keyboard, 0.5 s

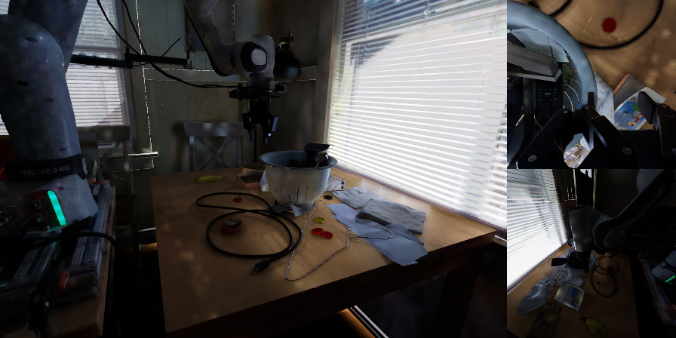R 20 165 959, -3 100 -2, -81 -1 59, 57. Camera 373, 0 28 96, 100 -1 0

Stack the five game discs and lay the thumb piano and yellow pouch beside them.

> d9 f19 s8 x4
